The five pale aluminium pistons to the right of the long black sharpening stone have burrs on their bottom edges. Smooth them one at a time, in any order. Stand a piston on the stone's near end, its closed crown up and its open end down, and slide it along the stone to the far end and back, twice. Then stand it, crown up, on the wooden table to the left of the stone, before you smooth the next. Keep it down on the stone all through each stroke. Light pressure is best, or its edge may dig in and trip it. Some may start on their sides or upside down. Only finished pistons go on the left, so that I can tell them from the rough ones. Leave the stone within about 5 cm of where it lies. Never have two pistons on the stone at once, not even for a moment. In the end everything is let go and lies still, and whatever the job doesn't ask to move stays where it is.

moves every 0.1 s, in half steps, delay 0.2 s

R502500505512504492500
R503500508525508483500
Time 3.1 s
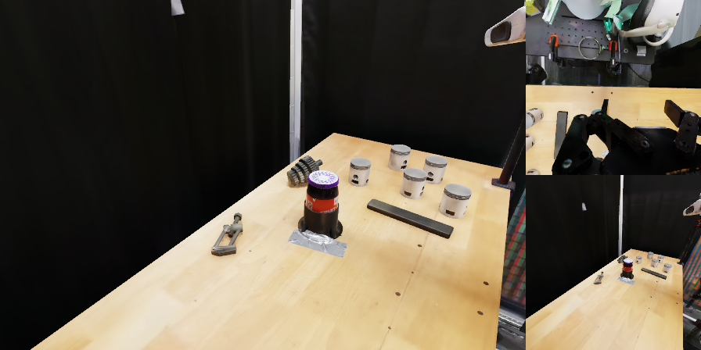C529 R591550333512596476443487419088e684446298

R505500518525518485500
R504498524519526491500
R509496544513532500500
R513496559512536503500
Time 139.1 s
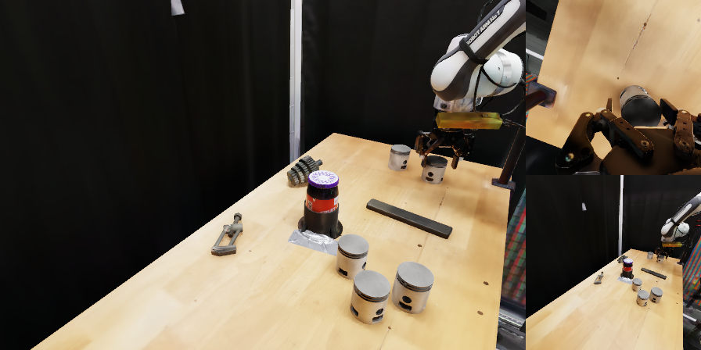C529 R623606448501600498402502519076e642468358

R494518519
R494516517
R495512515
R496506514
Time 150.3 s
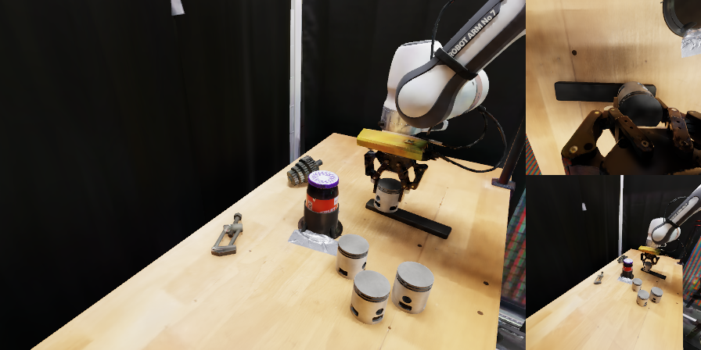C529 R575605412500600499425501566058e630464341

R582524432493500490490
R584526431493500490490
R589524426493500490490e526474477
R599524418493500490490
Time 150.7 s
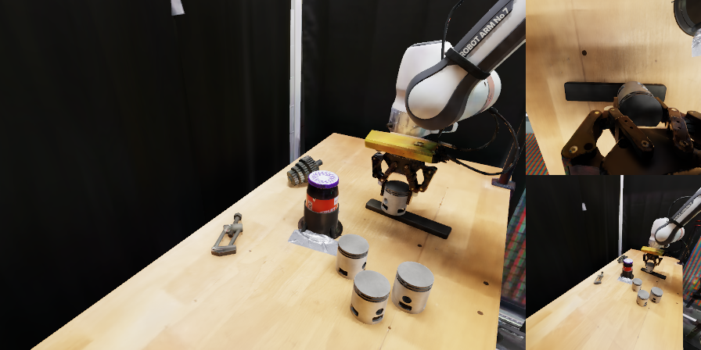C529 R578605410500600499425501566058e632462340

R607528410493500490490e533468471
R608530413493500490490e532468473
R607526410492500490490
R600530416492500490490
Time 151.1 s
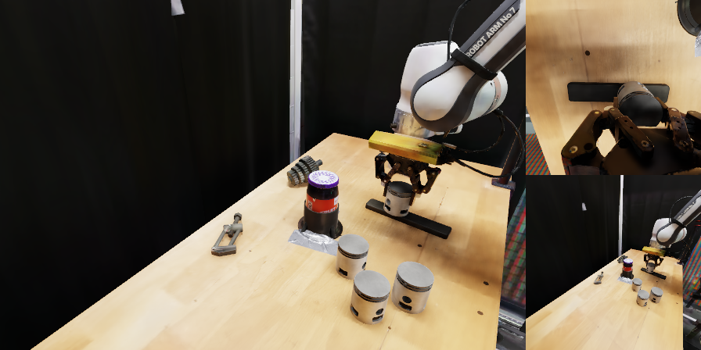C529 R580605407499600500425500566058e633461339

R605534414492500490490e529474476
R614532405492500490490
R609530411491500487490e531474475
R616526405491500487490e539468472
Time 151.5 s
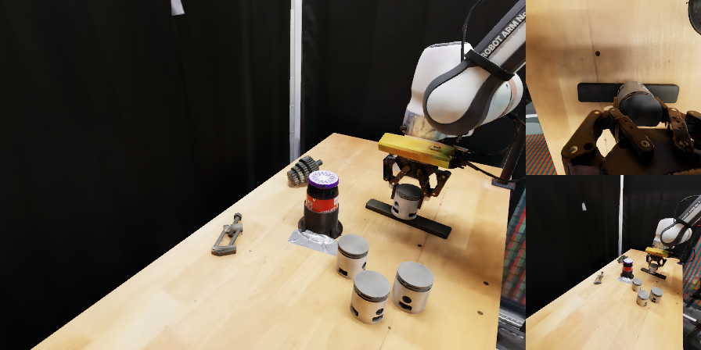C529 R583605405499600500425499566058e635459337

R500500500500500500490
R500500500
R496500505
R496500505
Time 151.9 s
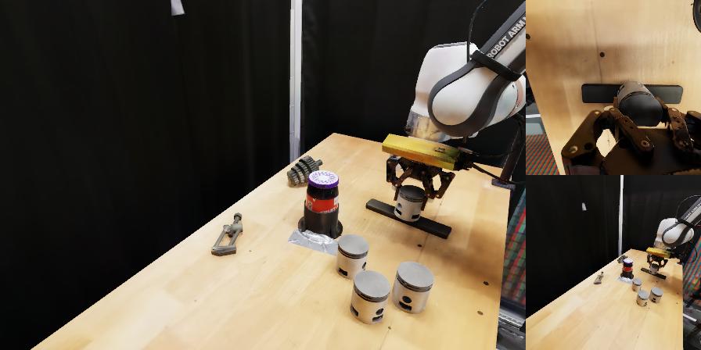C529 R584605403499600500425499566058e636459337

R505504498499500497490
R517510492
R531512481496500494490
R545516470496500494490
R555518461495500491490
R565518455493500490490
R574518448492500490490
R583516443491500487490
R587518439491500487490
R589522435492500488490
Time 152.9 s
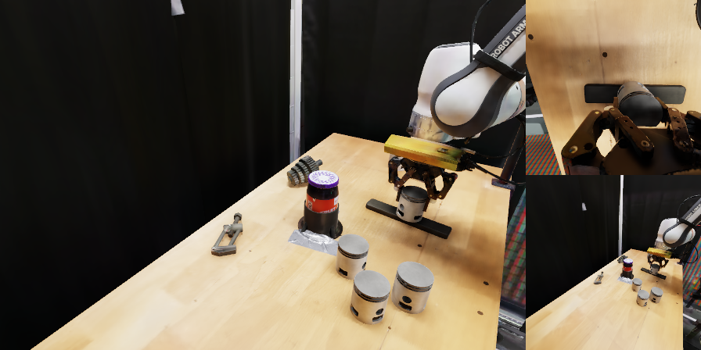C529 R586605402499600500425499566058e637458336

R586522436492502490490
R584524435493502490490
R580526440493500490490
R577526443493500490490
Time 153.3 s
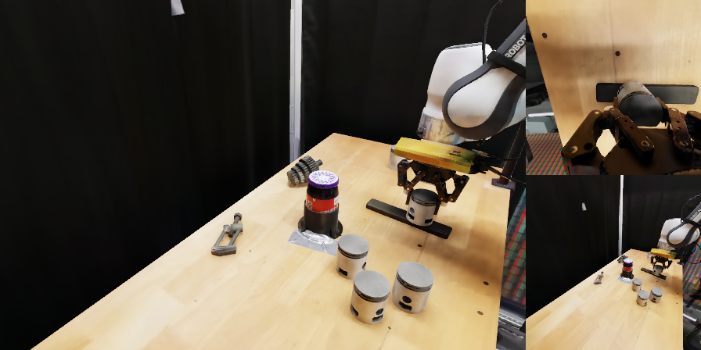C529 R590605399500600499425501566058e639456335

R574530444493500490490
R574528444493500490490
R576528444492500490490
R577526443492500490490
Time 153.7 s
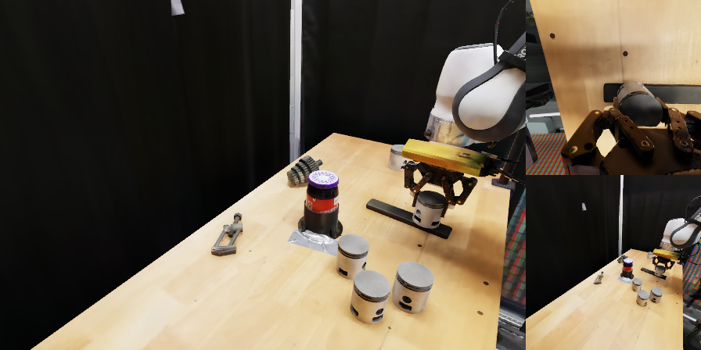C529 R592605397500600499425500566058e641455334

R577524443492500490490
R573524445492500488490
R569520450492500488490
R565518453492500488490e510492492
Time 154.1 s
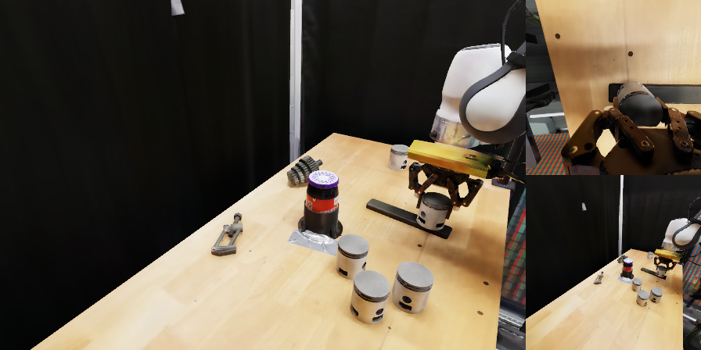C529 R594605395499600500425500567058e642454333

R565520453492500490490
R500500500500500500490
R500500500
hold
